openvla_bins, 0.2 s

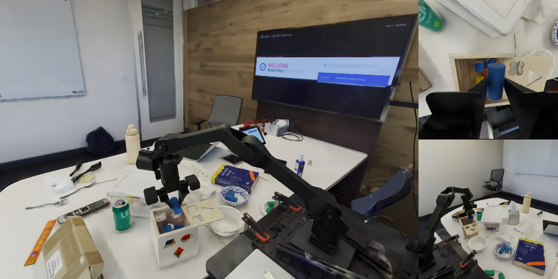R -123 234 734, 4 88 46, 91 -23 35, 25. Camera 659, 4 -94 -35

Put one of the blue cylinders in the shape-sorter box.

129 133 129 128 128 125 60
